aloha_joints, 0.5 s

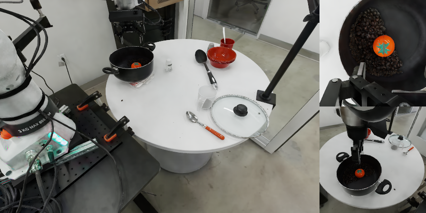R joints 12 21 9 -127 -7 148 -20, 509 202 194, -1 0 -100, -72 70 1, 88. Camera 58 -464 602, 45 48 -75, 70 -71 -4
[0.211, 0.372, 0.154, -2.223, -0.119, 2.580, -0.341, 1.00]

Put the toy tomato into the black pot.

[0.212, 0.385, 0.153, -2.215, -0.112, 2.591, -0.343, 0.99]
